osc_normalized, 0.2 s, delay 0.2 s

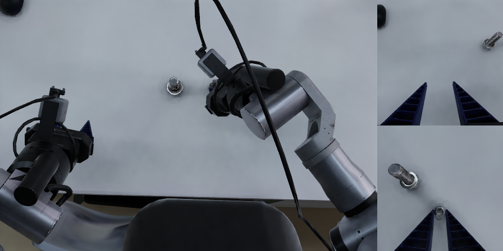R 430 -55 31, 36 41 -84, 75 -66 0, 22. L 324 226 119, 65 -12 -75, -18 -98 0, 48. Camera 132 -5 1137, 18 0 -98, 3 -100 0

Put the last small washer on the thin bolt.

[-0.004, 0.002, 0.071, 0.000, -0.001, 0.006, 0.39, 0.000, 0.000, 0.000, 0.000, 0.000, 0.000, 0.06]
